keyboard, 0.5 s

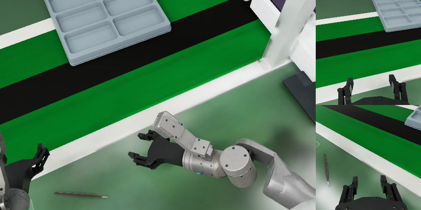R -47 775 296, -82 45 35, 41 3 91, 46. L -284 678 242, -22 55 81, 96 -4 29, 72. Camera 873, 0 88 47, 100 0 0

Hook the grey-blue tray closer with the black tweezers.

R> a41 f26 s38 i1 q8 j2 x10
